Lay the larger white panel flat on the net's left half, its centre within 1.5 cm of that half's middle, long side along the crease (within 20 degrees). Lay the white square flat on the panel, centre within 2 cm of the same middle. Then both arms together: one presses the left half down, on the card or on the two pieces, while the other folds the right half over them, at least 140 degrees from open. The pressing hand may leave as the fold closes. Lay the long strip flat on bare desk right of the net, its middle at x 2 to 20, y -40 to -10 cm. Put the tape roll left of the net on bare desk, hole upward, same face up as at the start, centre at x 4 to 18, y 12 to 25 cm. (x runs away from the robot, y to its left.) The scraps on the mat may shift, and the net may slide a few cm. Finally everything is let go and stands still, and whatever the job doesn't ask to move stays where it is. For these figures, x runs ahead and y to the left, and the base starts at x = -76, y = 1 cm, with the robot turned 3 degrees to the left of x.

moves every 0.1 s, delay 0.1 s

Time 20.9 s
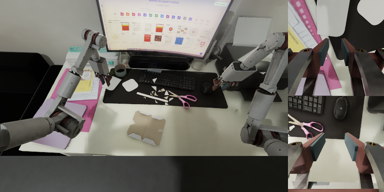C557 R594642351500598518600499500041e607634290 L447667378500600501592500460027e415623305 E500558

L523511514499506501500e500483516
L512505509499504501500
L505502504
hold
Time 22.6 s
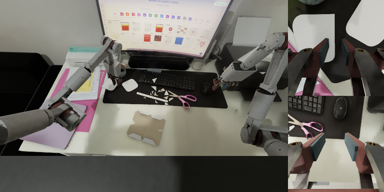C557 R594642351500598518600499500041e607634290 L456680385500600500589500454027e416617310 E500558

L500503500
L500504500e491498502
L500503500e490498503
L500500500
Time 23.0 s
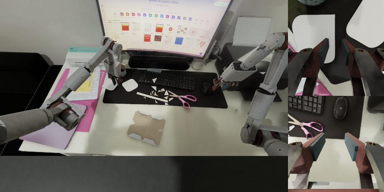C557 R594642351500598518600499500041e607634290 L456680385500600500589500455027e415617311 E500558

L500500500
L499500500
L500499500
L500498499
hold
L500500500500500500482
L499500501500500500482
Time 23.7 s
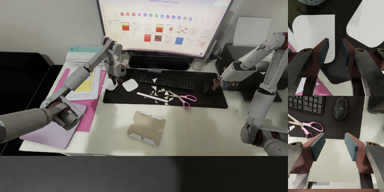C557 R594642351500598518600499500041e607634290 L456680385500600500589500454020e414616311 E500558

L499500501500500500490
L500500500
hold
hold
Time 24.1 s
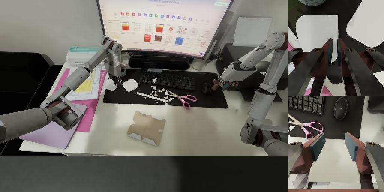C557 R594642351500598518600499500041e607634290 L457680385500600500589500454009e414616311 E500558

L497491502
L493482503
L489469505
L487459506
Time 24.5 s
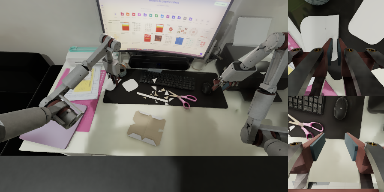C557 R594642351500598518600499500041e607634290 L454674385499600499589500454009e413615312 E500558

L495456494
L504457479
L516467463e500509493
L524476453e504515488
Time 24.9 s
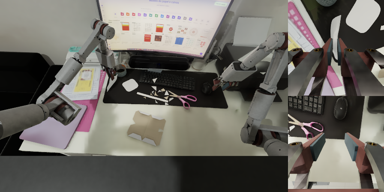C557 R594642351500598518600499500041e607634290 L453658379499600499589501455009e412614313 E500558

L527486447500499499500
L529492446500497499500
L528499445500496500500
L529502444500496499500
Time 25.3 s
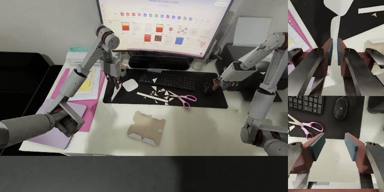C557 R594642351500598518600499500041e607634290 L464652357499600500591501459009e417622306 E500558

L529503443500496499500e513519476
L529503443500496500500e512516478
L524502451500497500500
L522501457500497499500
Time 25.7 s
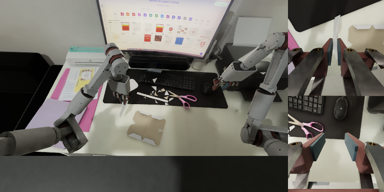C557 R594642351500598518600499500041e607634290 L477653332499600500594501466009e425630295 E500558

L515501471
L509501483e501502497
L504500492e497499502
hold
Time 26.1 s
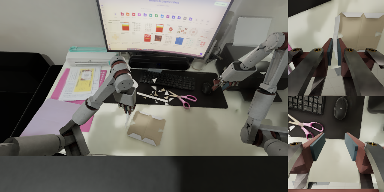C557 R594642351500598518600499500041e607634290 L481654323500600499595500467009e428633290 E500558

hold
hold
hold
hold
